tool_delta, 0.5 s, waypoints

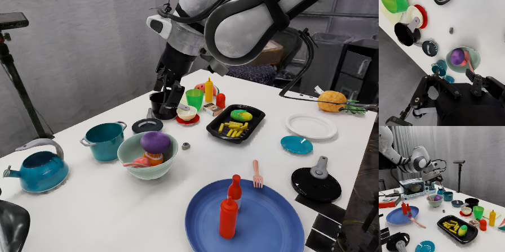R -84 278 566, -41 90 18, 25 30 -92, 83. Camera 487, -1 53 84, 100 3 0

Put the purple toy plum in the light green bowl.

R501501496501499499501
